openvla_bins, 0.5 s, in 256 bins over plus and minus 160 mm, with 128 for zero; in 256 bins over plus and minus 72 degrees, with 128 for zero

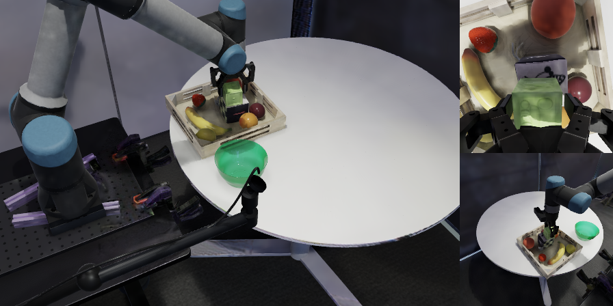R 8 -197 1588, 0 71 71, 97 -16 16, 65. Camera 1096, -1 -71 -70

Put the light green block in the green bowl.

128 126 127 128 128 128 7
